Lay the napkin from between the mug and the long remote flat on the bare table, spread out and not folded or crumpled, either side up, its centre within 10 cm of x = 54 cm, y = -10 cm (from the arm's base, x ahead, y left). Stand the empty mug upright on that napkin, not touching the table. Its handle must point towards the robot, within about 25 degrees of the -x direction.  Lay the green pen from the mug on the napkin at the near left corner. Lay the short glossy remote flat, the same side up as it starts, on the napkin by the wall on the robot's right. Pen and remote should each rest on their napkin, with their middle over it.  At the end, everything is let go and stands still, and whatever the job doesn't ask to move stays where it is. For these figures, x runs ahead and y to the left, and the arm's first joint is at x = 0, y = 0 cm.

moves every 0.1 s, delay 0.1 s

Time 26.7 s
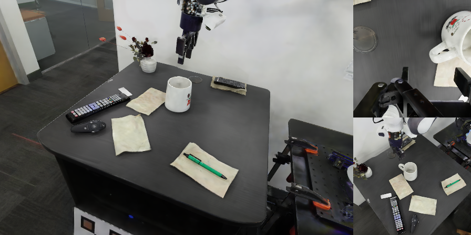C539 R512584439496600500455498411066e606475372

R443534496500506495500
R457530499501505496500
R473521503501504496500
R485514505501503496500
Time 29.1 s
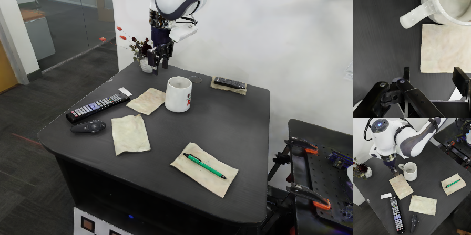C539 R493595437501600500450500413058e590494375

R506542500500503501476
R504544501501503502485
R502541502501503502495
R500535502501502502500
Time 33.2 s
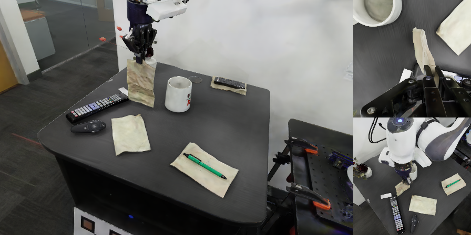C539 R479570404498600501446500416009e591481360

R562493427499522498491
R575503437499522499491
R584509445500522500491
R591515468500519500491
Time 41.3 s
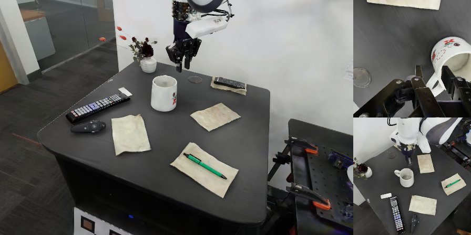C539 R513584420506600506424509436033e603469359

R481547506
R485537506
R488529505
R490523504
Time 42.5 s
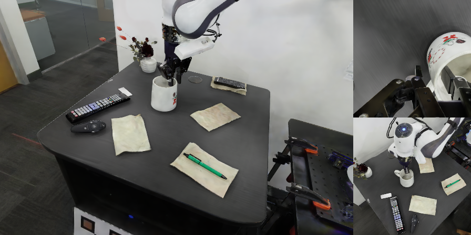C539 R508599422506600506424508436033e595479363

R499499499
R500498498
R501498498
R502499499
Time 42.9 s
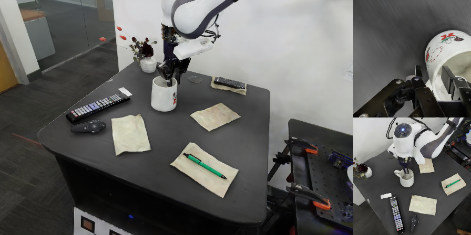C539 R507599422506600505423507436033e595479364

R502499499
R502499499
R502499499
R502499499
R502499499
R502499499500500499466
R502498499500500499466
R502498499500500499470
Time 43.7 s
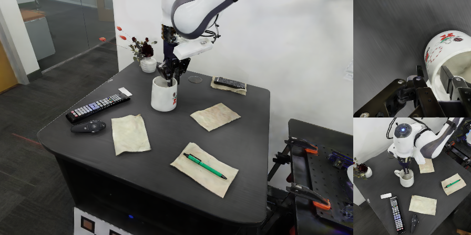C539 R507599422505600505423507436025e595479364

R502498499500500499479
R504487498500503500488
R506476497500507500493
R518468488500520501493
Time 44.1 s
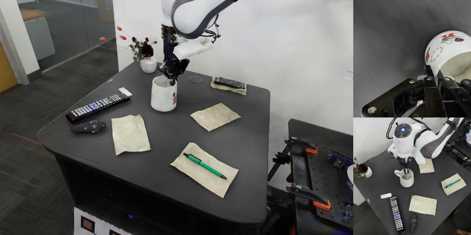C539 R507599421506600504423507437007e595479363

R530462480500532502493
R540465473500542502493
R546469468500548502493
R547476467501552502493
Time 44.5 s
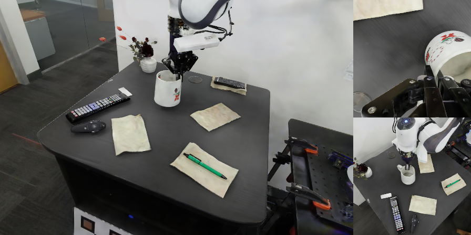C539 R513592417506600502408506462007e600472360

R546481467501554502493
R544485469501556502493
R542487470501556503493
R541489471502556503493
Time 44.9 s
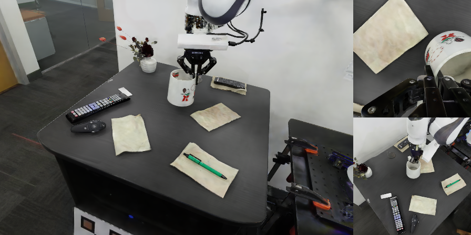C539 R526589408507600498401507514007e609464354

R540490471502556502493
R538492471501553502493
R536493471501550502493
R533495474501545502493
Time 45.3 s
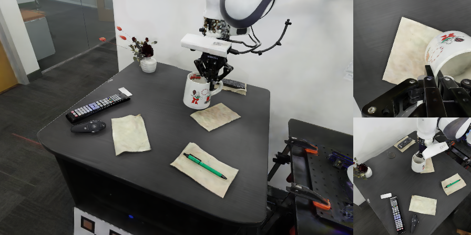C539 R538589400507600495423509563007e617458349

R531497476501541502493
R527502479501534503493
R522506482502529503493
R513510488502521503493
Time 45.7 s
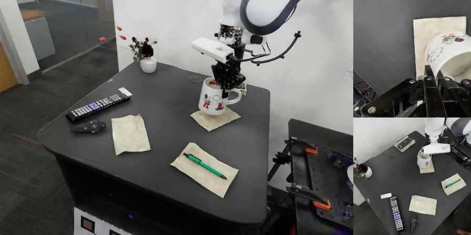C539 R548591393506599492452510587007e624455347

R505514493502515503493
R498512498502509503493
R494511501502506503493
R492507504502504502493
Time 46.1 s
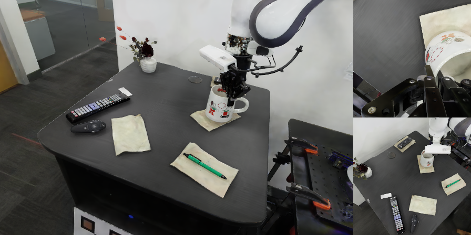C539 R553596390505600492463510592007e625454347

R491503504502503502493
R491499505502503502493
R490498505502503502493
R491498505502503502493
R491498505502503502493
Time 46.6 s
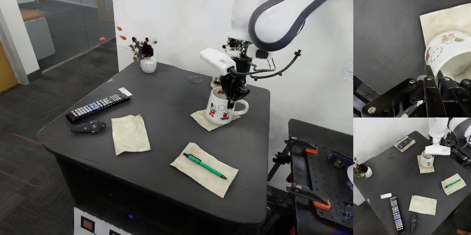C539 R553598390505600492464510593007e624455347

R492499504502502502493
R494499503
R496498502
R498498502
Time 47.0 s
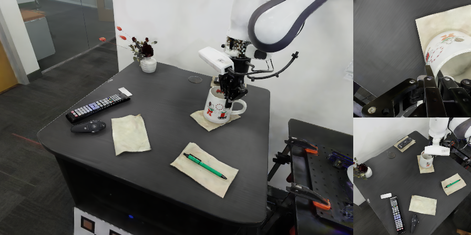C539 R551598391503600493466507594007e624455347

R499499501
hold
hold
hold
R500500500499500500540
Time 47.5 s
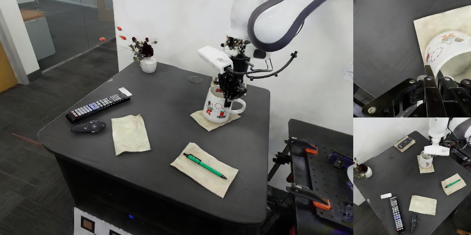C539 R551597391502600493466507594007e624455347

R500499500499500500540
R500499500499500500540
R503501499499499499540
R505491498499499499540
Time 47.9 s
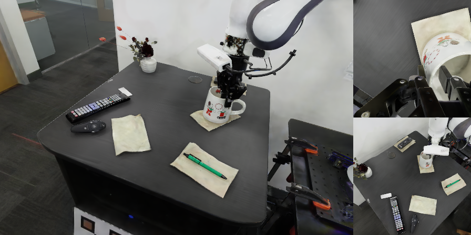C539 R549597392501600494467506594030e624455347

R505480497499499499540
R505457498499499499540
R505438499500499499535
R505430500501500499526
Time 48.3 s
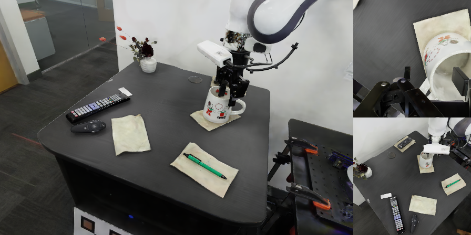C539 R549592391502600492466508594065e627454346

R507430499501500500517
R508446499502500499509
R509460500
R509479501
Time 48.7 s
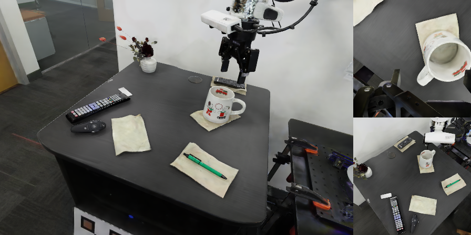C539 R549572391501600491466509594087e639451343

R507491501
R506498502502500498500
R506500502502500498500
R505500502502500498500
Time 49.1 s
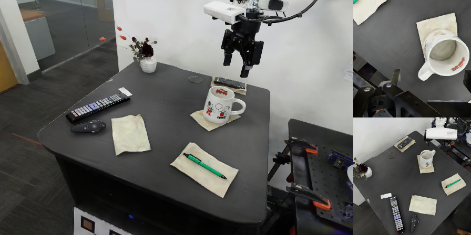C539 R549569390501600491466508594087e642450342

R505500502
R503500501
R502500500
hold
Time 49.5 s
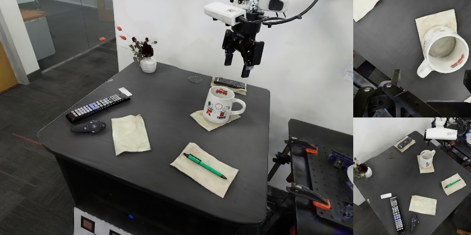C539 R550569391502600493466507594087e642450342

hold
hold
hold
hold
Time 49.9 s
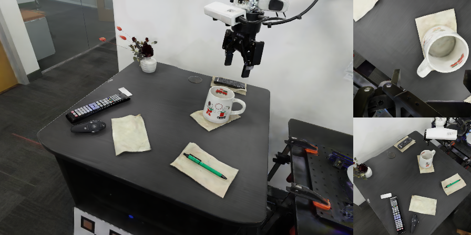C539 R550569391503600493466507594087e642450342

hold
hold
hold
hold
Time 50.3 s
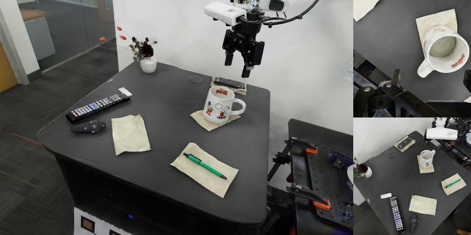C539 R550569391502600493466507594087e642450342

hold
hold
hold
hold
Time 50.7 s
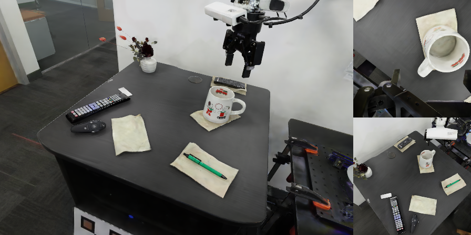C539 R551569391502600493466507594087e642450342

done
